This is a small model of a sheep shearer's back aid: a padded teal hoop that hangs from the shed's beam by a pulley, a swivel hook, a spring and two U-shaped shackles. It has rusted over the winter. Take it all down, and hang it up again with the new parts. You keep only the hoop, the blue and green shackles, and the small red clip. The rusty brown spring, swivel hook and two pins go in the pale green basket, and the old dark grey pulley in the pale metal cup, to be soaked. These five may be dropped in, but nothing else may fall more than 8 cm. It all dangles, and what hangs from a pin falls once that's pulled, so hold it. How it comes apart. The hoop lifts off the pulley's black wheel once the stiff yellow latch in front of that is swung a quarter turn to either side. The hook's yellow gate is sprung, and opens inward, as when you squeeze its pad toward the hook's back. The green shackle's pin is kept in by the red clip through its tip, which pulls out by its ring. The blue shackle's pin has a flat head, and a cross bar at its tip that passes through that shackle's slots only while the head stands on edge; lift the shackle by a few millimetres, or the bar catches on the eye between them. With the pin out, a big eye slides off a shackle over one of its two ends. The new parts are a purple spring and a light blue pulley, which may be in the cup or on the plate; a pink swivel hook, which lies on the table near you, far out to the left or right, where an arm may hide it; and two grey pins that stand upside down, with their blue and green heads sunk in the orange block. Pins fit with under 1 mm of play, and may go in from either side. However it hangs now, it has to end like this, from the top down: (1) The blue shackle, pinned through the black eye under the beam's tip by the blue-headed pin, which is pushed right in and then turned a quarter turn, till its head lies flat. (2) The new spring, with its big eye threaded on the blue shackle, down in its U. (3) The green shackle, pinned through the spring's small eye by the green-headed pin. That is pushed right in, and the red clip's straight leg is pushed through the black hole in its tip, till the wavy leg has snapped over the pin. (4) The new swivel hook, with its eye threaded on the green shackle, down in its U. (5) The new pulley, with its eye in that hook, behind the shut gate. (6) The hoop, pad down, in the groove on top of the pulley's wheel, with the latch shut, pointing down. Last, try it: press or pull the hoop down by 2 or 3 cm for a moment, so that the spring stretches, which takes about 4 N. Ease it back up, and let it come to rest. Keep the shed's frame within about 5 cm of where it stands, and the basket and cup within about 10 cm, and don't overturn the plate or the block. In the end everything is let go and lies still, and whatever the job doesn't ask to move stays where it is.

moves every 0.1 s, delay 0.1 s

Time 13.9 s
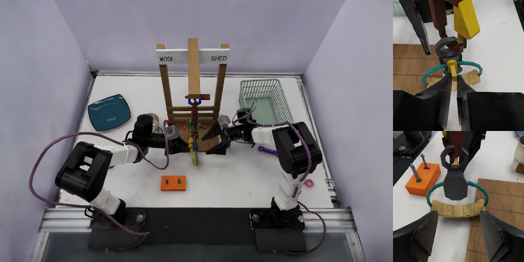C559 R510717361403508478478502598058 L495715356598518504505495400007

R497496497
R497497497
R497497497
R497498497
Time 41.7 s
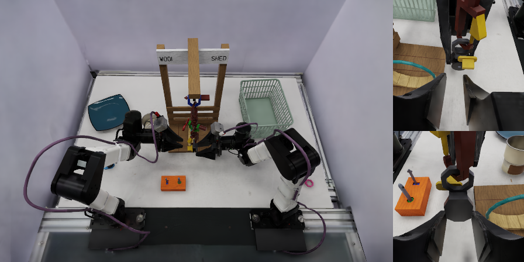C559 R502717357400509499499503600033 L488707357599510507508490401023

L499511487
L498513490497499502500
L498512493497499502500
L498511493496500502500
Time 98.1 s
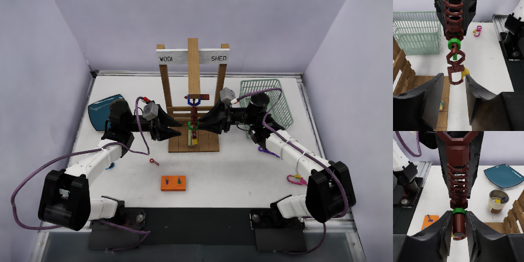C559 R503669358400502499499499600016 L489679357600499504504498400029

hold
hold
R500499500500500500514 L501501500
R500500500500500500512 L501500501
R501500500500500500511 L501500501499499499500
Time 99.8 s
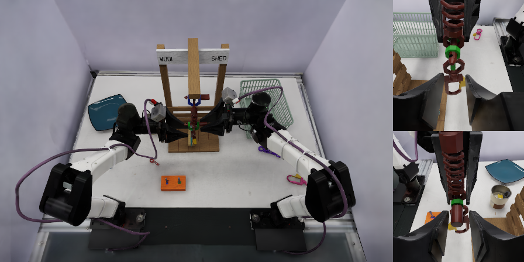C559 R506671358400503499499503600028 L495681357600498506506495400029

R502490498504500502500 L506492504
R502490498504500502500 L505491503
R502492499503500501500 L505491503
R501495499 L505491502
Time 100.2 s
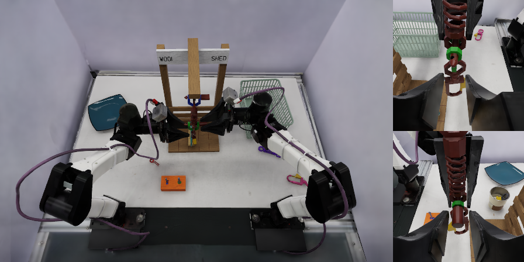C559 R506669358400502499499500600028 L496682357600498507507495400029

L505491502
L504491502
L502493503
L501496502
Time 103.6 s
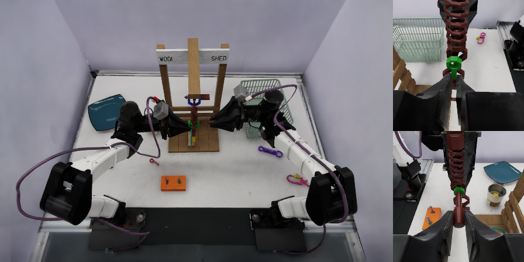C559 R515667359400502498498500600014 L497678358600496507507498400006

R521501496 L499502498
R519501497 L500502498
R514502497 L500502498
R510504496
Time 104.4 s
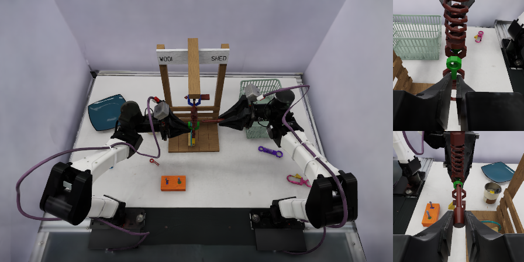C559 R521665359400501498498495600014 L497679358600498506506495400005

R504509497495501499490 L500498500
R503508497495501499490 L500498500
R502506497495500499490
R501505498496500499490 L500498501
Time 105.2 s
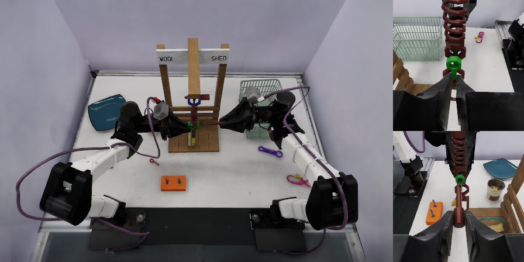C559 R522668358400502499499502600014 L497679358600497506506497400005

hold
R500498501
R500498501
R500498501
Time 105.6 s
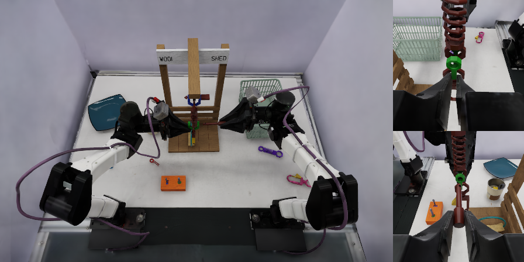C559 R522668358400502499499501600014 L497679357600497506506497400005

R500498501
R500498501
R500498501
R501502509494506499490 L500501496
R503506518487512498490 L500502493
R509511532480521495490 L500505485498499501495
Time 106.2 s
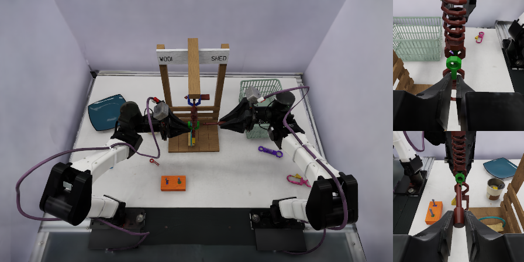C559 R522669359400502500500503600014 L497679357600497506506497400005

R514514544475528492490 L501507480496499502495
R522518554471535489490 L504507475493498504495
R527526558468540486490 L507507474490498506495
R534535558468543482490 L509508476487497509495
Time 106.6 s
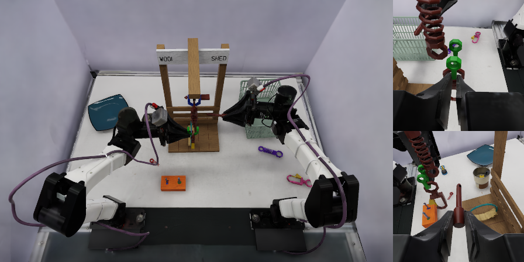C559 R527670371404512526528522593014 L497678349600497507506496400005

R540539555468544480490 L510511479485495512495
R547541552471544476490 L510511484485493516495
R554541549473544473490 L510505488487492519495
R558540545476542470490 L507499492490490523495
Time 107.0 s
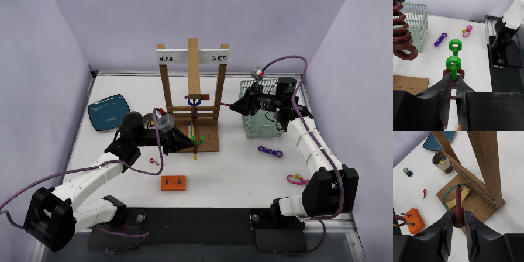C559 R538678387425540553566534567014 L500679342599509510511485402005

R561537541479541468490 L503500492491489526495
R559534536482537467490 L496507490490487530495
R557530532484534468490 L490513488489485534495
R548524525488527471490 L482516486487483537495
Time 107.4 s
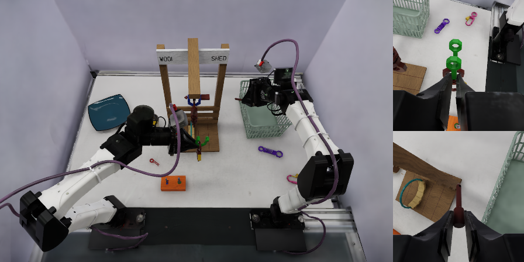C559 R553686399462567564592519534014 L502675339594530517523482404005

R540519520490522474490 L476517485486481540495
R529513513493516480490 L470516483486479541495
R519507510496512485490 L466512480486478541495
R510503506499507490490 L465508480488478539495
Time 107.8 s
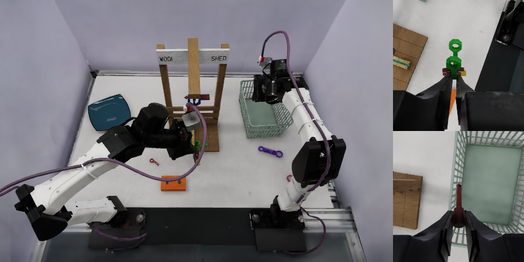C559 R563691404488578561599502517014 L498675333576560525542484411005

R504501504500505494490 L465504481491478536495
R500500505501503496490 L468502484494481531495
R498499505501502498490 L471500485496484527495
R497498506 L476499489498488520495
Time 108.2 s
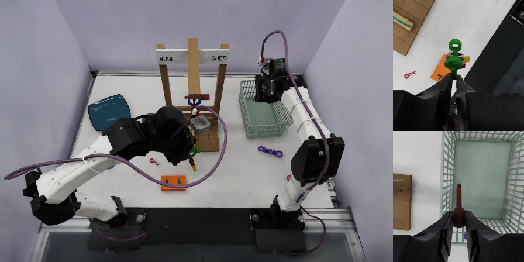C559 R565691404493579560599498514014 L493674327552580530558493419005

R496498506 L481498492500491515495
R496499505 L486500495500494510495
R497500503 L491499498500496507495
R499500502 L495499500500497504495
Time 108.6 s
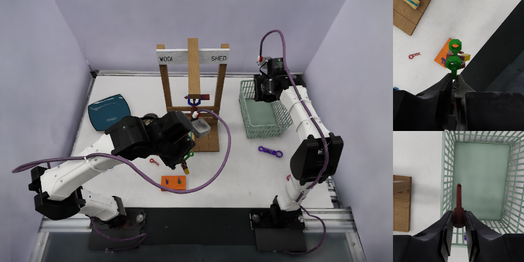C559 R564691404494579561599497514014 L488673325542585533563499422005

R500499502 L498499500500498503495
R500499502
R500499502
R500499502
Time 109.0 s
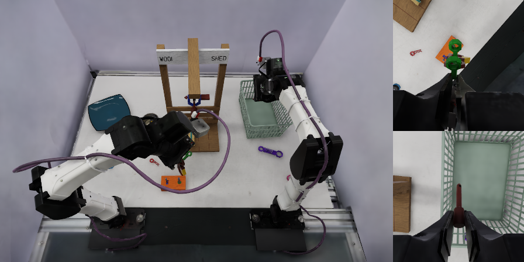C559 R564691405494579561599497513014 L488673325540586533564500423005

R500499502
R500499502
R500499502
hold
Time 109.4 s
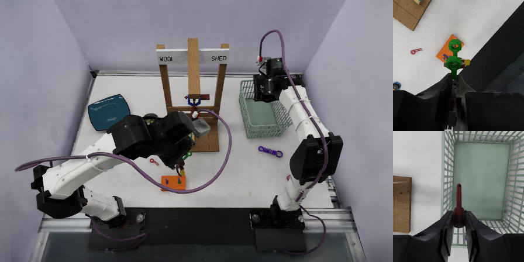C559 R564691405494579561599497513014 L488673325538586533565501424005

hold
hold
hold
hold
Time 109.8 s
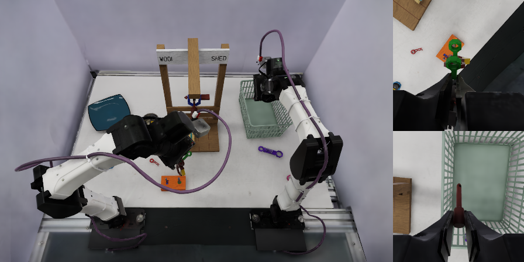C559 R564691405494579561599497513014 L488673325538586533565501424005

hold
hold
hold
hold
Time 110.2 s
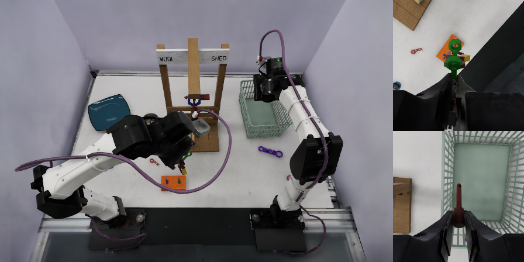C559 R564691405494579561599497513014 L488673325538586533565501424005

hold
hold
hold
hold
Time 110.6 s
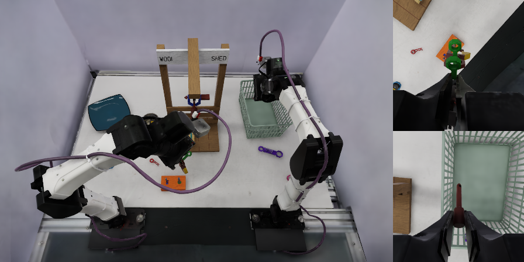C559 R564691405494579561599497513014 L488673325538586533565501424005

hold
hold
R516500496500504500490
R533499493500508500490
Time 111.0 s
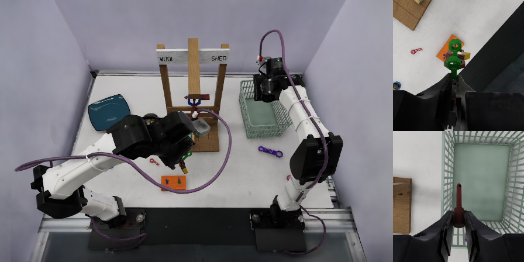C559 R564691405494579561599497513014 L488673325538586533565501424005

R534500491500508500490
R531500490500507500490
R517498489500504500490
R506496490
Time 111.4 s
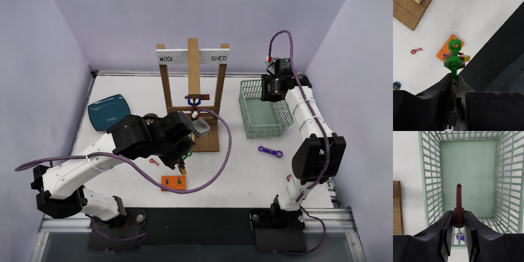C559 R572692405499579561600497506014 L488673325538586533565501424005

R504495491
R504496491
R504496491
R504496491
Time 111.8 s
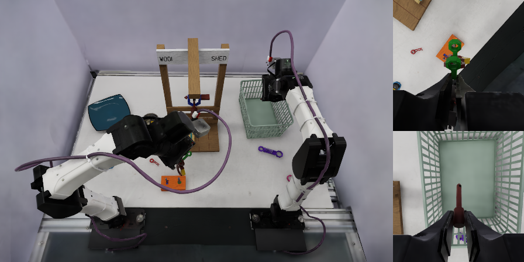C559 R573692405499579561600497506014 L488673325538586533565501424005

R503496492
R503497495
R503501498
R502504499
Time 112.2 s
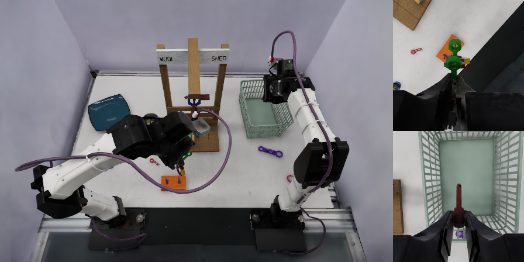C559 R573690403499578562600497505014 L488673325538586533565501424005

R501505500
R500503500
R499502501
R499502501
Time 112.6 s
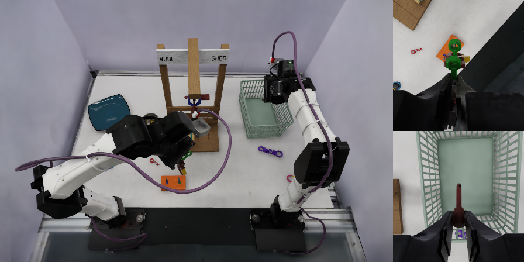C559 R574690402499579562600497505014 L488673325538586533565501424005

R499502501
R499502501
R499502501
R499502501
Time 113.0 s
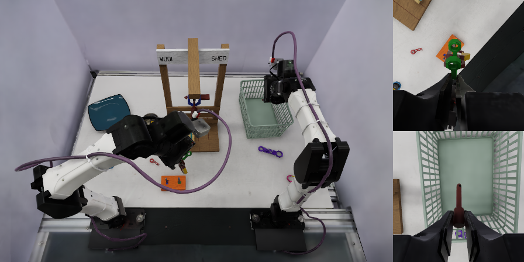C559 R574690402499579562600497505014 L488673325538586533565501424005

R499502501
hold
hold
hold
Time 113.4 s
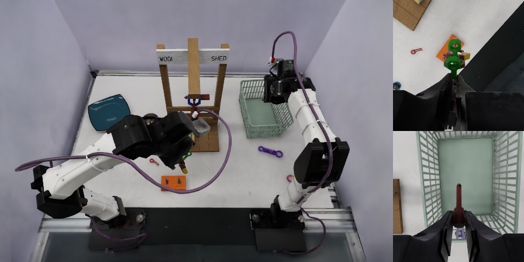C559 R574690402499579562600497505014 L488673325539586534565501424005

hold
hold
hold
hold
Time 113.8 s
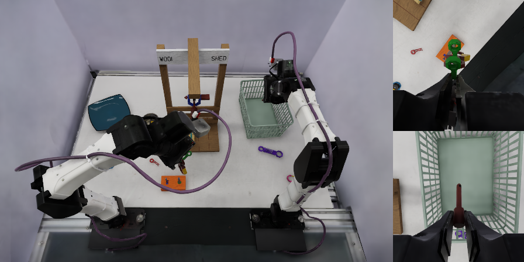C559 R574691403500579561600497505014 L488673325539586534565501424005

hold
hold
hold
hold
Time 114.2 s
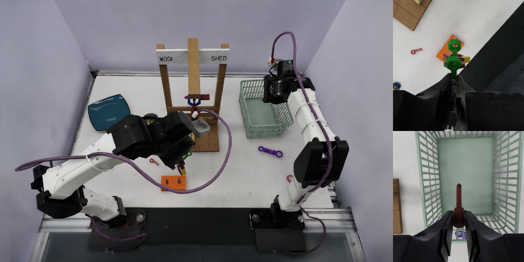C559 R574691403500579561600497505014 L488673325539586534565501424005

hold
hold
hold
hold
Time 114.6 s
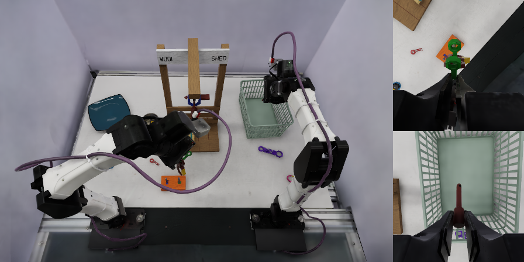C559 R574691403500579561600497505014 L488673325539586534565501424005

R506499501501501500490
R512499501501503500490
R513499501501503500490
R513499501500503500490
R510499500
